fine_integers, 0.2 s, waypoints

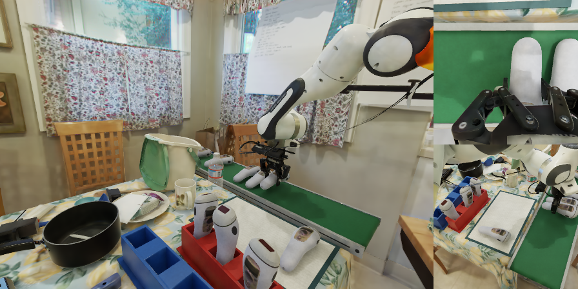R 566 -378 67, 0 1 -100, 92 -39 0, 51. Camera 456 521 471, 39 -88 -27, -91 -41 4
56646,-37796,6741,-26164,-17323,-62,5135

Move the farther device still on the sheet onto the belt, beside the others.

56814,-37870,5187,-26239,-17260,36,1111
